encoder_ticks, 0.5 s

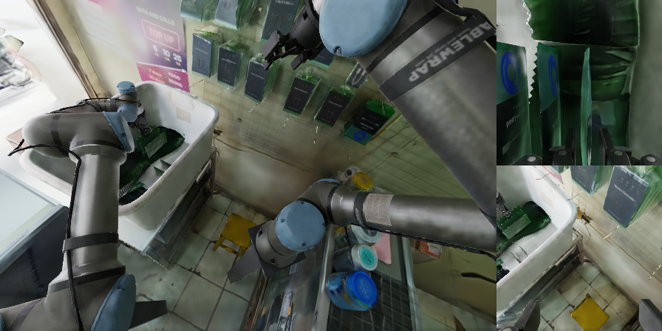R joints -72 -54 -110 -79 84 15, 370 -353 435, 48 3 -88, 2 -100 -2, 88. L joints -95 -172 -36 -62 89 221, 852 93 -215, -1 0 -100, 72 69 0, 24. Camera -59 -40 663, 49 -36 -80, -37 -91 19
1232,1435,795,1145,3005,2223,88,968,93,1638,1343,3055,4563,24

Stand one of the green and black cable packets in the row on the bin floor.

1232,1435,795,1145,3005,2223,88,968,86,1645,1343,3055,4563,24
